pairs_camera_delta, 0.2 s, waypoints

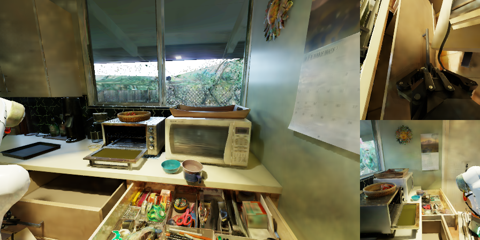R -789 488 650, 64 48 60, -9 82 -56, 13. Camera 689, 0 -98 -19

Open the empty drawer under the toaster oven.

position x=-7 y=+5 z=-24 rotation rx=-1.0 ry=-0.1 rz=+1.0 grip=-13
